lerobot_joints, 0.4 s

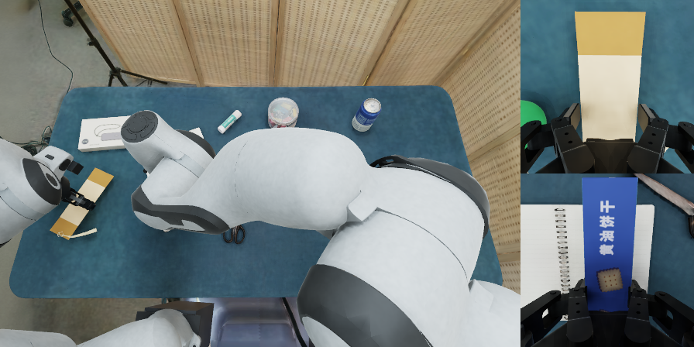R joints 30 30 23 -110 -17 137 81, 389 239 89, 0 0 -100, -89 -45 0, 38. L joints 26 11 14 -146 -7 157 22, 340 547 50, -1 0 -100, -36 -93 0, 66. Camera 147 17 839, 37 2 -93, 6 -100 1
{"right_j1.pos": 30.3, "right_j2.pos": 30.4, "right_j3.pos": 22.5, "right_j4.pos": -109.8, "right_j5.pos": -16.7, "right_j6.pos": 136.8, "right_j7.pos": 80.8, "right_grip.pos": 44, "left_j1.pos": 26.1, "left_j2.pos": 11.4, "left_j3.pos": 13.7, "left_j4.pos": -146.5, "left_j5.pos": -6.6, "left_j6.pos": 157.3, "left_j7.pos": 21.6, "left_grip.pos": 77}

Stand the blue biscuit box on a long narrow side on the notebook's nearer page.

{"right_j1.pos": 30.4, "right_j2.pos": 30.4, "right_j3.pos": 22.5, "right_j4.pos": -109.9, "right_j5.pos": -16.8, "right_j6.pos": 137.1, "right_j7.pos": 80.9, "right_grip.pos": 92, "left_j1.pos": 26.1, "left_j2.pos": 11.4, "left_j3.pos": 13.7, "left_j4.pos": -146.5, "left_j5.pos": -6.6, "left_j6.pos": 157.3, "left_j7.pos": 21.6, "left_grip.pos": 61}
